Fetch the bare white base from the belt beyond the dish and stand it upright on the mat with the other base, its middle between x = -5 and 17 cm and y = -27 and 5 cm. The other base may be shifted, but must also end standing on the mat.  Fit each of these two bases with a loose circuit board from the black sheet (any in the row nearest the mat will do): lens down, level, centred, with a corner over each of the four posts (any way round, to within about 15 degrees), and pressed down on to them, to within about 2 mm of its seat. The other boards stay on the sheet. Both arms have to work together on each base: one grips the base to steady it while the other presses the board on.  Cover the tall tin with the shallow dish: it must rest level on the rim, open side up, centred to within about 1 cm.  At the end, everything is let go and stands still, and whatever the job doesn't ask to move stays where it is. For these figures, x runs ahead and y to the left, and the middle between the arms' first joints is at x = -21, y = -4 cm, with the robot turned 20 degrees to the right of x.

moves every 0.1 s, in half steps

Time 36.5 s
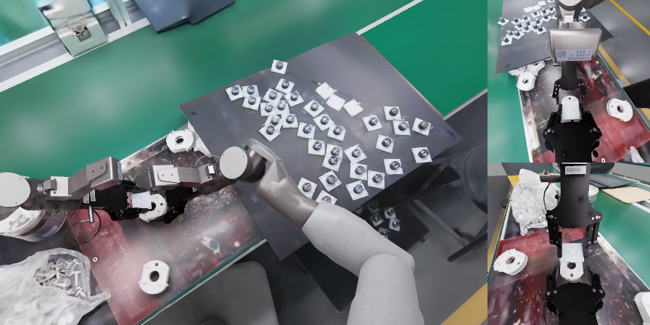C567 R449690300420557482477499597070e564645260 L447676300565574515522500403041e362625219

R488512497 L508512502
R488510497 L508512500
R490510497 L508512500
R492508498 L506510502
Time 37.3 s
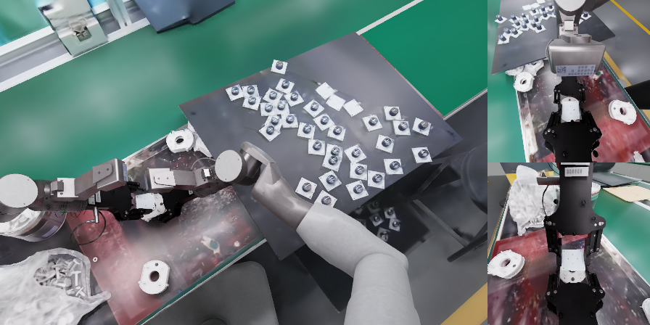C567 R447693299420557482477500597057e562646260 L449679300565574515522500402041e363627219

R500498500500500500460
R500498500500500500460
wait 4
L501506502
L501510502501498498490
L501516502
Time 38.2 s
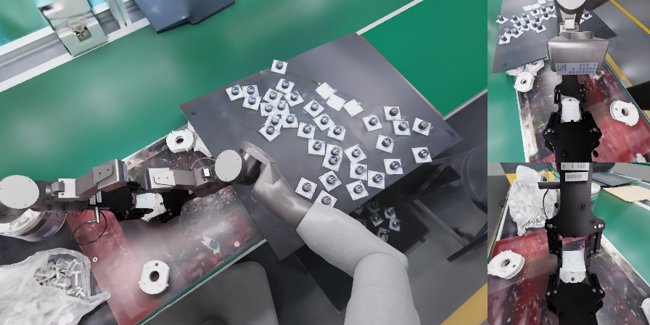C567 R446693299420557482477500597057e562646260 L449680300566574516523500403041e363627219

L500518500
L500518500
L501520498
L502520501
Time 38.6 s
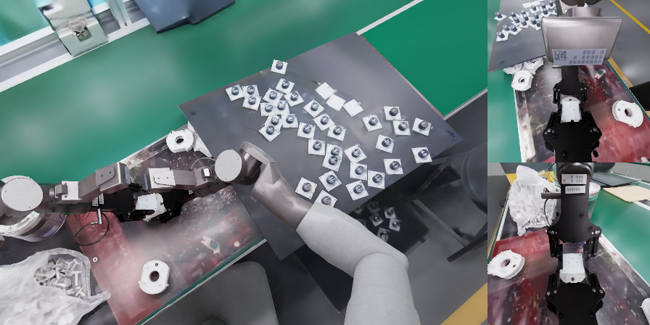C567 R447693299420557482477500597057e562646260 L449683300566574516523500403041e364628219

L502518501
L498512499
L496512499
L496516499
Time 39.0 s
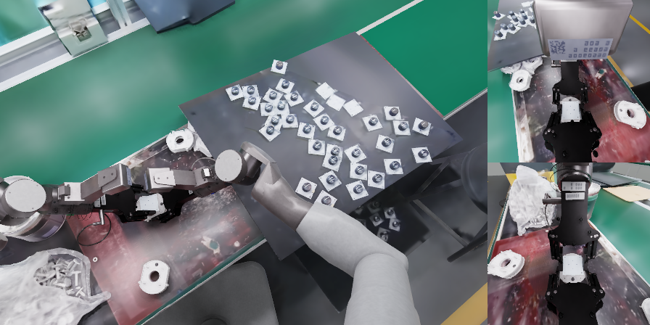C567 R447693299420557481477500597057e562646260 L449685300566573516523500403041e364629219

L494520498
L492520498
L492518498
L490516497
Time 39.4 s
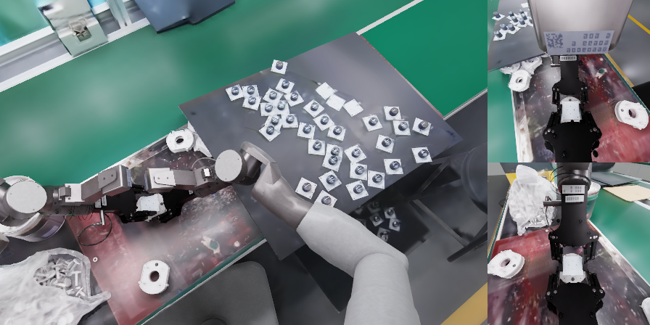C567 R447693299420558482477500597057e562646260 L449686300567573516522501403041e364629218

L490516497
L492516498
L492516498
L490516497
L490516497
L492516498
L496508499
L500498500
R498500499500500500514 L500500500497498503514
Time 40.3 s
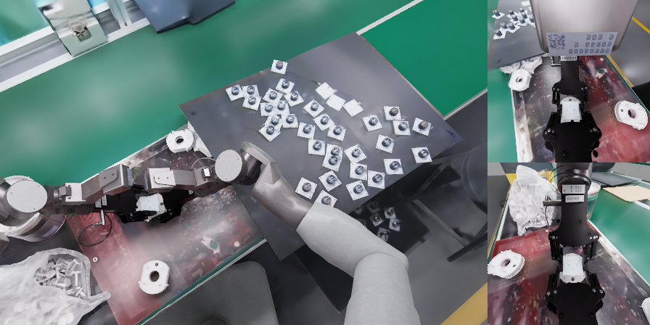C567 R447693299420557482477500597058e562646260 L449686300566573516523500403041e364629219

R500500500500500500514 L500502500499500502510
R500500500501500498512 L501502498499500502507
R502504501
R502504501
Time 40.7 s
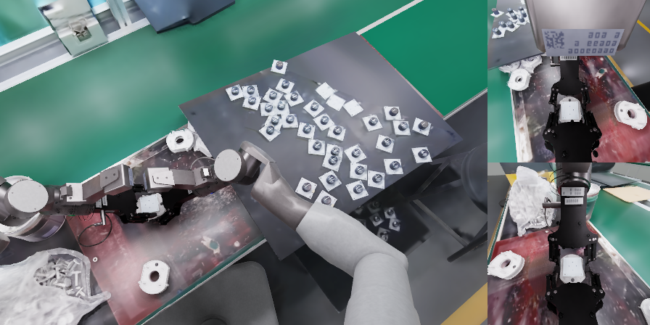C567 R446692299420557482477499597070e562646261 L449686300565574516523500403050e364629219

R502504499
R502504499
R512494501 L499490502
R522484504 L500478500500504500500
R541470509 L497464497500514500500
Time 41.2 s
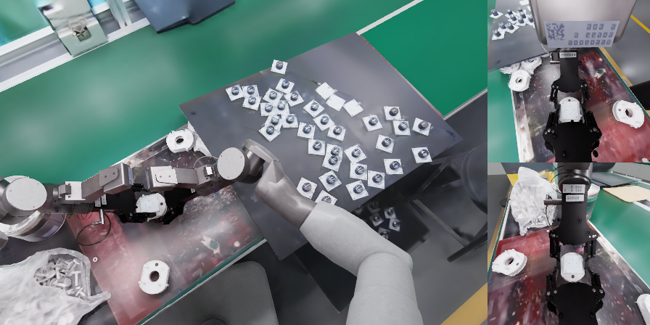C567 R449690299421558481477500597070e565645260 L450683300566574513520500402050e364628220

R554460513500504500500 L492456500502520501500
R565466514501510498463 L487462503504528501500
R568476511499512496463 L484468498503536503500
R569486507500512494475 L488478492503536503520
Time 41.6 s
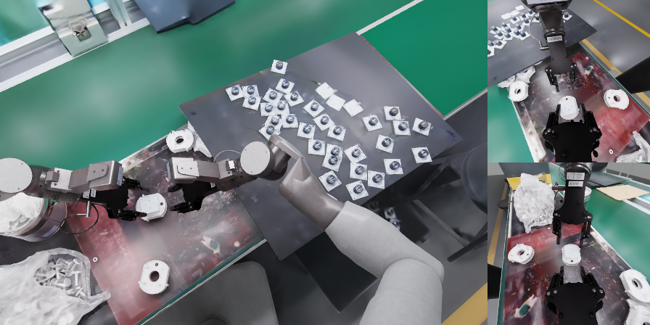C567 R460684301420559485482500598039e573641258 L448677298567575502501501400050e363624225

R568488509500514494494 L495486488503536503520
R569490507500516494500 L500496477501538502514e501468540
R569492507500516494500 L503500474501538502500e499464539
R567492504498514493500 L500506471501538504500
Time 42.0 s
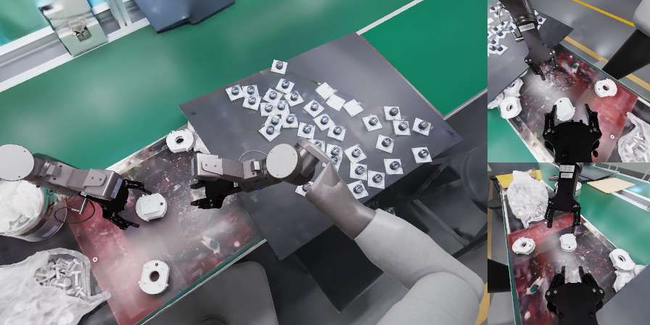C567 R475681303422562494494501600033e585634251 L448675293563576483471503404069e364618233

R569492505498514493500 L504504470501536502500
R569490507500514494500 L504504470501536502500
R569492505500514494500e541462464 L505504468501538502500e504442545
R569492505500514494500e539460463 L500506469503538505500
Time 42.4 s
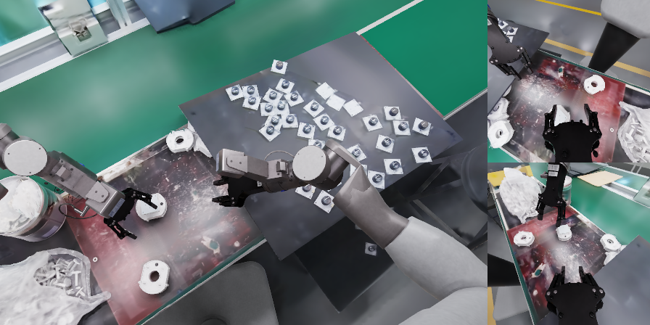C567 R488679305424565502504502600033e594626245 L449676286556577468447504416069e366611241

R569492505498516493500 L500506471503538505500
R569492505498516493500 L503504468501538502500e518444547
R568492502500514492500 L500504469503538505500
R568494502500514492500 L500506471503538505500
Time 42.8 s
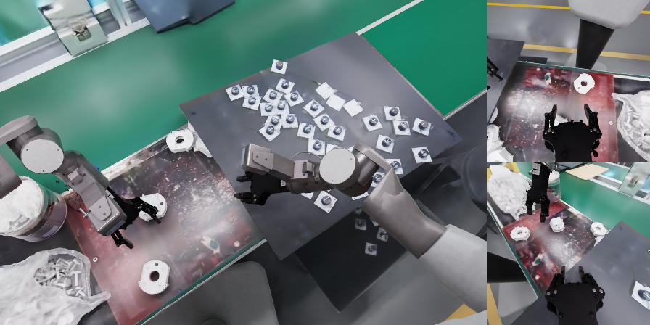C567 R500677307427568509514502599033e600616240 L450677281545578457428504431069e369603248

R568494500498514493500 L502504469501540502500e532454542
R570496501498514493500 L500504469501540504500e534452541
R571498499498512491500 L500506471503538505500
R568500494496514491500 L502506469503538503500
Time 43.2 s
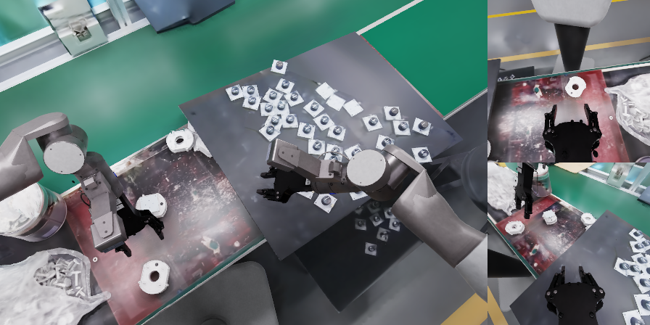C567 R515674308432572517525501597033e605604234 L451678273529580447410503456069e377595257

R567496498497516495500 L503504468503538503500
R565488504499516498500 L503504468501540502500e543464533
R566488508499516496500 L503504468501540504500e545466531
R540494505499510496500 L500502484501522504500
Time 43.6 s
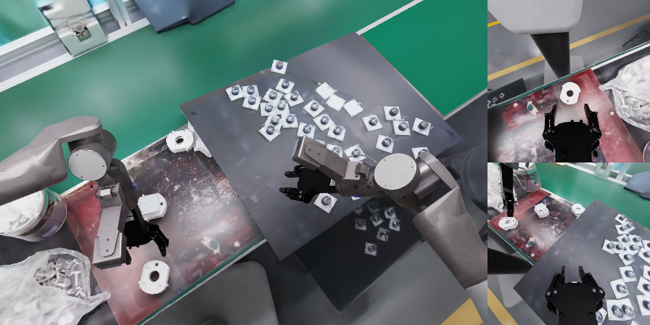C567 R527673309436574522534501594033e604609222 L452679268514581442402502479069e384590262

R534494503499508498500 L500502484501520502500
R539492502499510498500 L499502481502524501500e531472517
R542492505501512496500 L504502478502524501500e538464519
R524496503501506498500 L497500489501514502500
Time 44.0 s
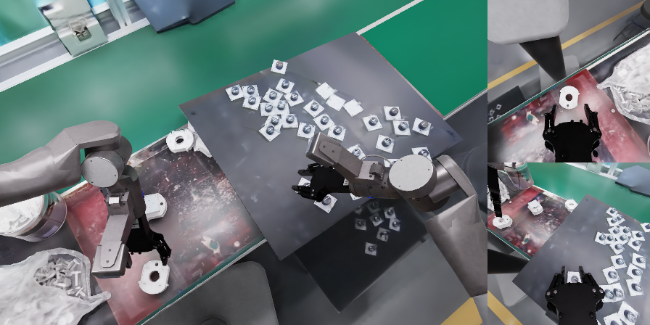C567 R535671309440576526540500592033e603610217 L452679264504581442400502495069e390585265

R518496501500504500500 L499502489499512502500
R522498502499504498500 L501502490499512502500e530472511
R522498502499506498500 L501502490500512500500e534464512
R518498503 L495500495501510502500
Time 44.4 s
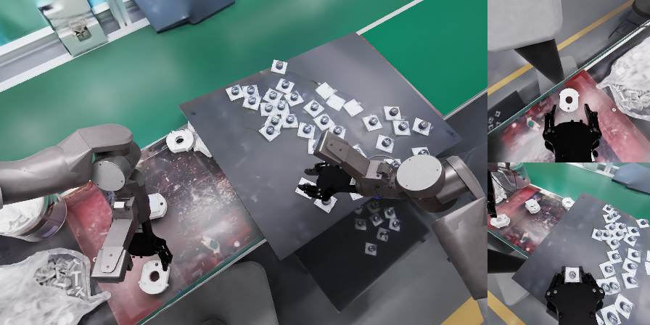C567 R538671310441576527543501590033e603611216 L453680262500582442400501502069e395581267

R516498502501504498500 L496500493501510502500
R518496503 L500500492500510500500
R516496500500504500500 L500500492500510500500e529474506
R514498502 L502500492500508500500e529472506
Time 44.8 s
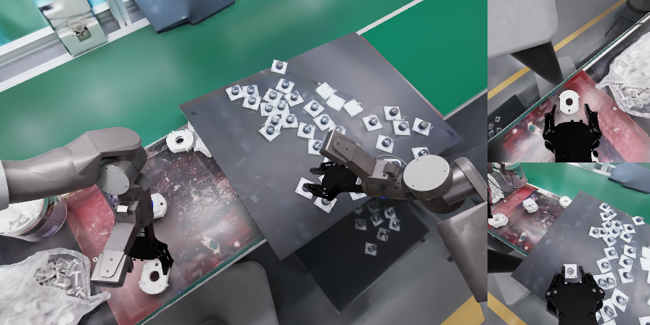C567 R541670310442577529544500590033e603611214 L453680261497582442400502508069e398578268

R510500501 L495500496501506502500
R504500501
hold
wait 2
R500506500 L503506497
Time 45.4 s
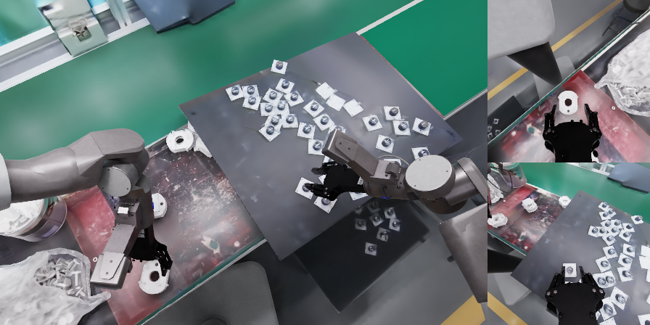C567 R542670310442577529545500589033e602611214 L452680260495582443401501510069e399577268

R498512499 L504512495
R497524497 L505524491
R495528496501498498500 L505532489
R495524496 L505528489
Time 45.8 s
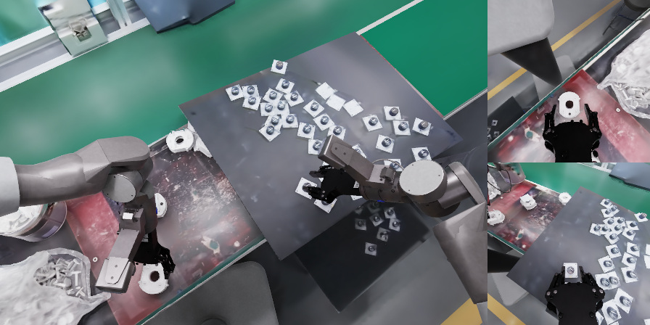C567 R541675310443577529545500590033e602611214 L453685259494582443401501511069e400580269

R494520500 L505522491
R498518501 L502520494
R498516501 L501518496
R498516501 L501516498
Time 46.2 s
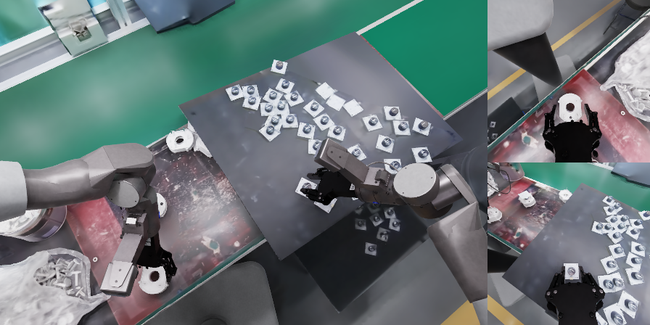C567 R541678310443577529544500590033e603611215 L454688258494582443401501511069e400582269

R498514501 L501516498
R498514501 L501516496
R498512501 L501514496
R498508499500500500467 L502510499499498502460
